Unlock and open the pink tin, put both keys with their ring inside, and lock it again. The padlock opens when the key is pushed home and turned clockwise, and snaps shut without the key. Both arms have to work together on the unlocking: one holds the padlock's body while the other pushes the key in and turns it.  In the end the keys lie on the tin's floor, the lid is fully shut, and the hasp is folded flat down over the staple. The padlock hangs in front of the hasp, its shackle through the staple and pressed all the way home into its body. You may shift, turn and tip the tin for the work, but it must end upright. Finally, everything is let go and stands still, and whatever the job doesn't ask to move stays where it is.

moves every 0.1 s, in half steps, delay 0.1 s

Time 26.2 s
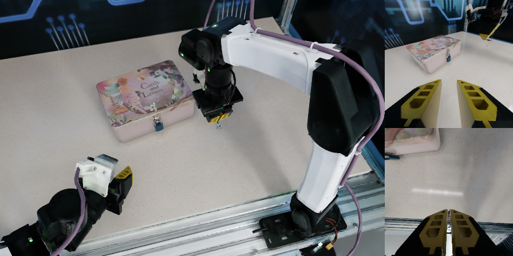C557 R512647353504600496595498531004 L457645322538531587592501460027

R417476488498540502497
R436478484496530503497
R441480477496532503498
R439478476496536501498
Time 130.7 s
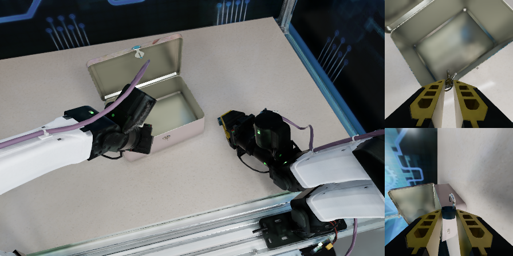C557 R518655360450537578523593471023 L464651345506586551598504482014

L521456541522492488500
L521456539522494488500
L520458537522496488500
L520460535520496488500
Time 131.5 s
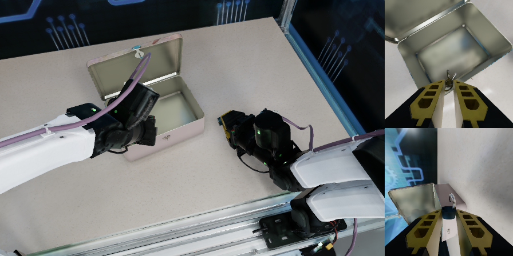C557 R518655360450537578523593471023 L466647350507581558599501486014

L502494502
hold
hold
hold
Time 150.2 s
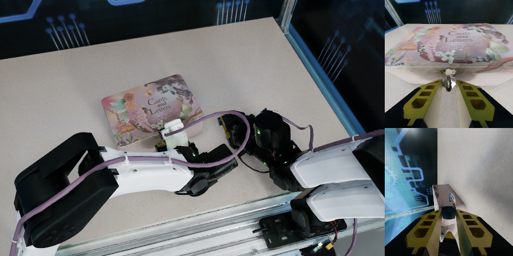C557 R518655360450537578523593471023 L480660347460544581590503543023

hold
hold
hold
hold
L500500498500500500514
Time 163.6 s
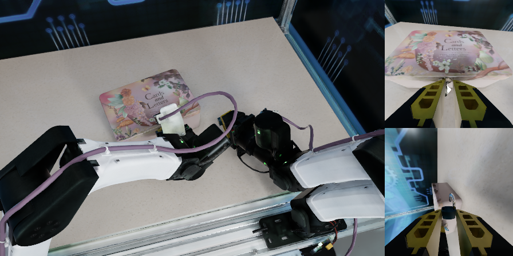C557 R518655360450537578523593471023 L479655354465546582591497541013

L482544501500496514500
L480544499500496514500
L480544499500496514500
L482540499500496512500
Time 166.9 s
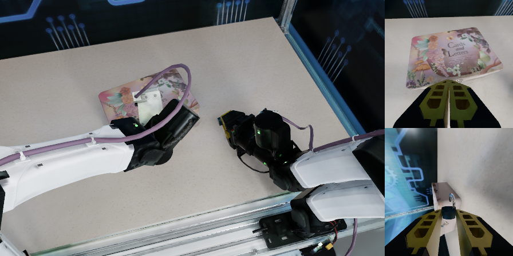C557 R518655360450537578523593471023 L471644352484565574598501521000

R444506483500498500490 L490510500449548500500
R443504485 L504502499461540498500
R443490498505506503490 L509496507465540496500
R438476504510510509490 L506504511463540496500
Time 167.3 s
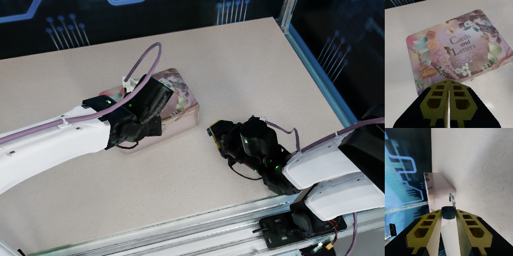C557 R509659355447542573529591469023 L465645355494580560600505503000

R442476506510510509490 L504508511467534495500
R441482502508512509490 L501518516463536498500
R440484502508514509490 L502532512458540501500
R445484501505512507490 L504534510462536500500
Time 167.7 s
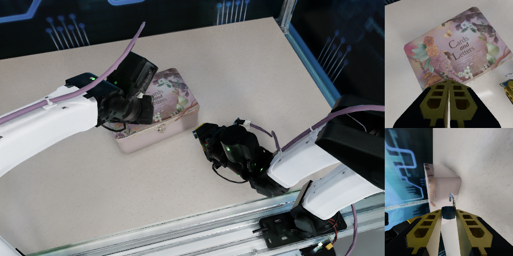C557 R498659352445540573529591472023 L462642360501587550599505490000

R441484502505510507490 L500532510459536499500
R443486501505512507490 L499530506457538499500
R455496499503510504490 L505526505463532496500
R460498501501510504490 L507536493471524495500
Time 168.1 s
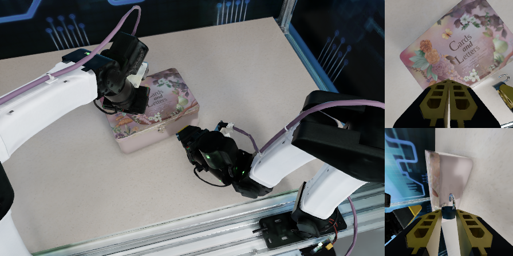C557 R487658350444538573528592473023 L459643365504593538597505477000

R466496506503512504490 L511542482477518494500
R470498505502510502490 L516538485483514493500
R472502503500510500490 L516540489487510494500
R480502503500510498490 L513544492487508494500
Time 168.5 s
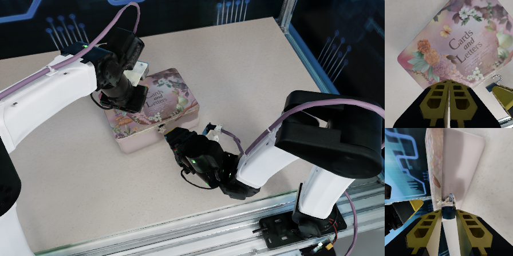C557 R481657349444536574525593474023 L459645364505594533596504472000

R480506503500510498490 L513546492487506494500
R486512502499508494490 L513548492487506494500
R492518503499508492490 L515548493488504492500
R499516504499508492490 L515550495488504492500
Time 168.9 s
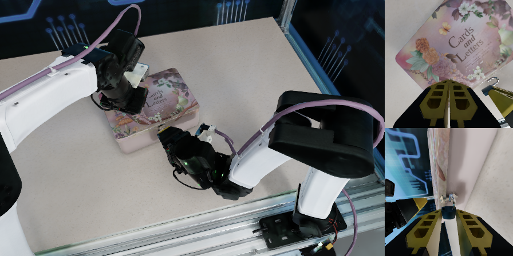C557 R478656349444534575523594474023 L458646363505595532596505471000

R501516504499506492490 L516550497490504491500
R505516503497506492490 L516550501492504491500
R505516503497506492490 L516546501492504491500
R505516503497506492490 L517540503492504491500
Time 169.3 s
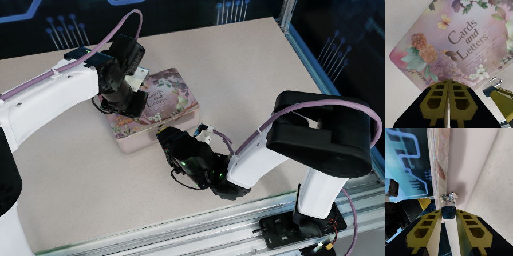C557 R477656349444535575523594474023 L458649362504595531596505471000

R505514503499506494490 L519536503492504491500
R505512503499506494490 L517534503492504491500
R504510501 L516532501492504491500
R502504502 L516532501492504491500
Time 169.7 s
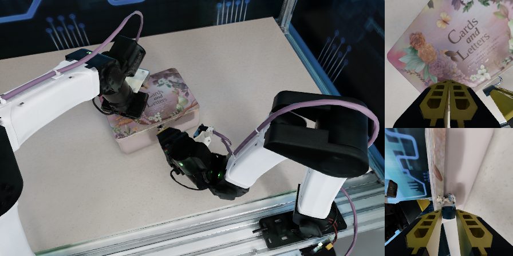C557 R477658349447537576525593473023 L458650363505595530596504471000

L514528500495504493500
L510518498497502494500
L508510499
L503510495
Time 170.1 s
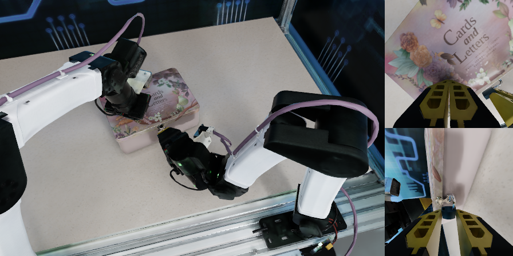C557 R478658350448537577525593473023 L460652364508595530595502470000

L501512494
L501512492
L501510492
L499510492
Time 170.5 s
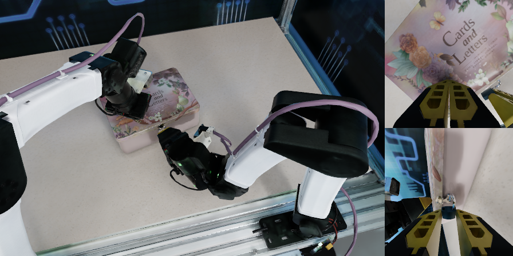C557 R478658350448537577525593473023 L460652364509595530595501470000

L499512492
R496500503 L499510492
R493502507 L499510492
R490502512 L499510492
R490502514 L499510492
R494498511 L499510492
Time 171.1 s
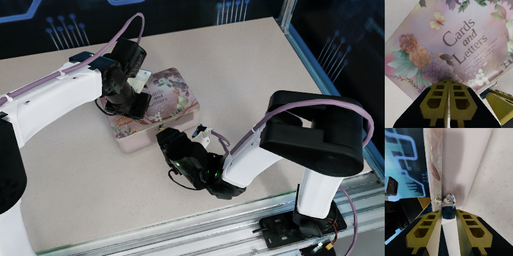C557 R476659350448537577526593473023 L460652364509595530595501470000

R495498507 L499510492
R497496505 L499510492
R499496504 L499510492
R499496504 L499510492
R499496504 L499510492
R499496504 L499510492
R499498504 L499510492
R496498503 L499510492
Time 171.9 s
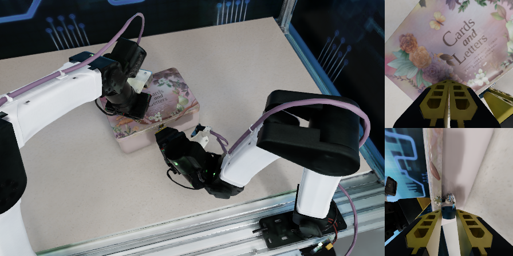C557 R476659351448537577526593472023 L460652364509595530595501470000

R496496501 L499510492
R496498499 L499510492
L499510492
L499510492
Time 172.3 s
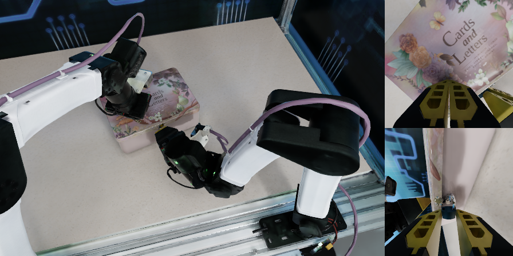C557 R476659351448537576526593473023 L460652364509595530595501470000

L499510492
L499510492
R499496504 L499510492
R497494507 L499510492
R497496507 L499510492
R496496503 L499510492
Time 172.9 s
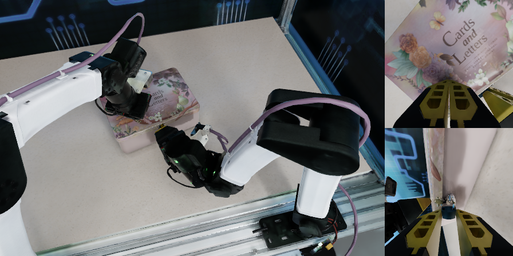C557 R476658351447537576526593473023 L460652364509595530595501470000

L499510492
L499510492
L499510492
L499510492
L499510492
L498510490
L498510490
L498510490
L498510490494500501500
L498510490494500501500
L498510490494500501500
L498510490494500501500
L498510490494500501500
L498510490494500501500
R497502496 L498510490494500503500
R493504495 L498510490494502503500
R489504494 L498510490494500503500
R488504492 L498510490494500503500
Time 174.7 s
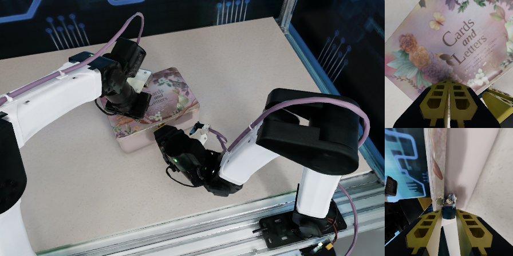C557 R475658352447537576526593473023 L461652364510595530595500470000

R488502492 L498510488494500503500
R486502488 L498510488494500503500
R488500490 L498510488494500503500
R488500490 L496510489494500503500
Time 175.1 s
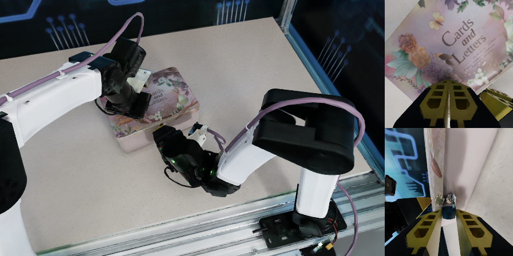C557 R474658352449537578526593473023 L460652364510595531595500470000

R488500490 L496510489494500503500
R488500490 L496510489494500503500
R488500490 L496510489494500503500
R488500490 L496510490494500503500
R490500490 L496510489494500503500
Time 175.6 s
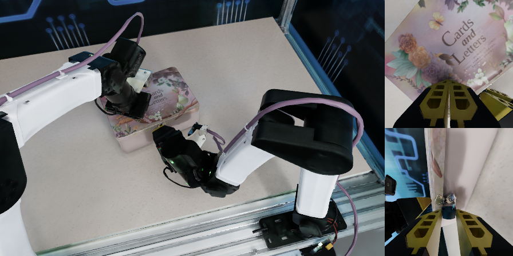C557 R474658352449536578526593473023 L460652364510595531595500470000

R490500490 L496510489494500503500
R499504494 L496510490494500503500
R506506497 L496510490494500503500
R508508499 L496510490494500503500
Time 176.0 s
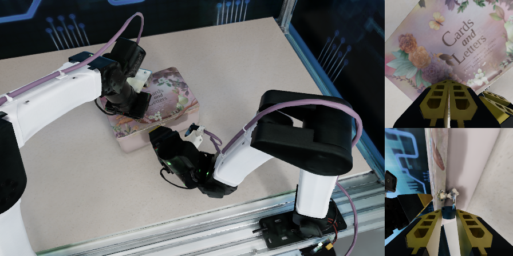C557 R472657351447536577524593473023 L460652364510595530595500470000

R508508499 L496510490
R508508499 L496510490
R508508499 L496510490
R508508499 L496510490
R508508499 L496510490
R508508499 L498510490
R506506499 L496510490
R506504499 L496510490
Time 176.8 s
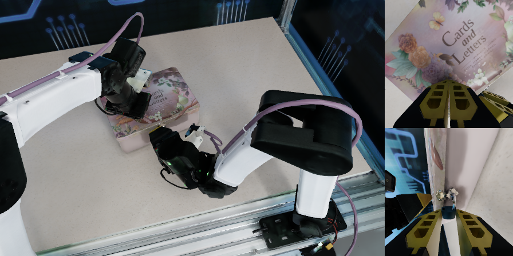C557 R472658350447536577525593473023 L461652364510595530595500470000

R504502501 L494510491
L494510491
L494510491
L494510491
L494510491
R504504499501488492490 L494510491
R504506499499478484490 L494510491
R505508495500468476490 L495510493
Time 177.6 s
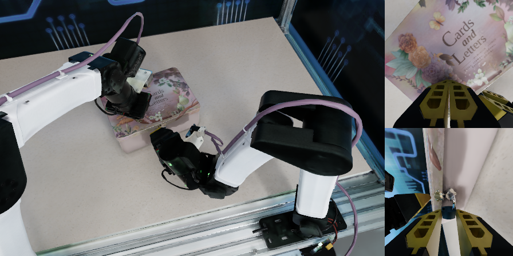C557 R473659350446538576527592473023 L461652364511595530595499469000

R503504493500462474490 L493510493495500505500
R501502492503460469490 L493510493495500505500
R500502490505460467490 L495510493
R501504492506460464490 L495508493
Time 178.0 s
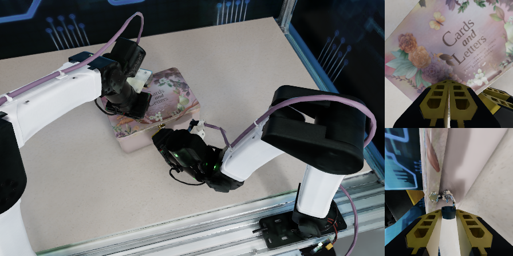C557 R474661350441545567542588478023 L461652364511595530595499469000

R503506491506460462490 L495508493
R501508492507462460490 L495510493
R501508494507464458490 L495510493
R503510495509466458490 L495508493
